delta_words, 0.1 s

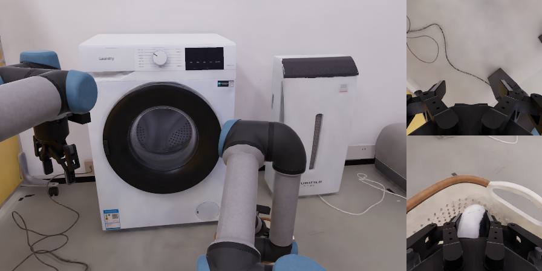R 261 875 1055, 49 72 49, 82 -18 -55, 38. L -358 397 697, -1 100 -3, 83 0 -56, 85. Camera 991, 0 38 92, 100 0 0

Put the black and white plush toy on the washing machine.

R left 6 up 69 tipaway 8 tipleft 1 close 38 L right 0
